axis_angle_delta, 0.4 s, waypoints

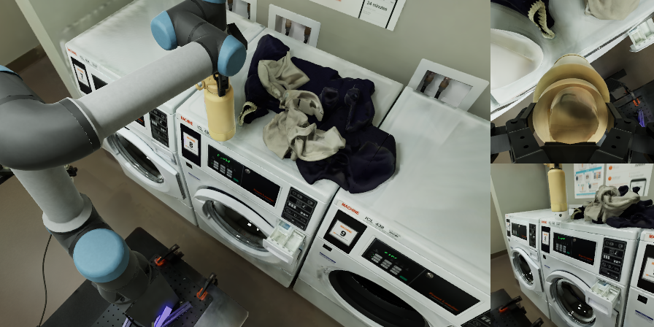R 547 62 301, -1 0 -100, -52 -85 1, 66. Camera -24 -442 1017, 45 32 -83, 58 -82 0

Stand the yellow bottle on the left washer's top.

position: -3.1 15.8 -0.5; rotation: 0.00 -0.01 1.00 14.4; gripper: 5.0
